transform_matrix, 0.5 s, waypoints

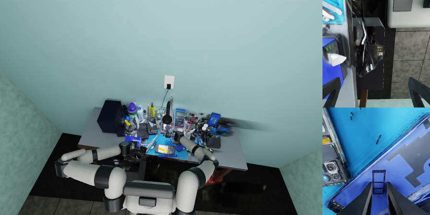R 477 -164 14, 1 0 -100, 97 -23 1, 19. L 302 178 138, -1 0 -100, -100 2 1, 89. Camera -100 -36 1203, 63 2 -78, 7 -100 3
right matrix: 0.230 0.973 0.007 0.477 0.973 -0.230 0.001 -0.164 0.003 0.007 -1.000 0.014; gripper: 0.019
left matrix: -0.016 -1.000 -0.010 0.302 -1.000 0.016 0.002 0.178 -0.002 0.010 -1.000 0.138; gripper: 0.089

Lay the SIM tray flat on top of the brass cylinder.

right matrix: 0.231 0.973 -0.002 0.476 0.973 -0.231 0.001 -0.165 0.000 -0.002 -1.000 0.028; gripper: 0.010
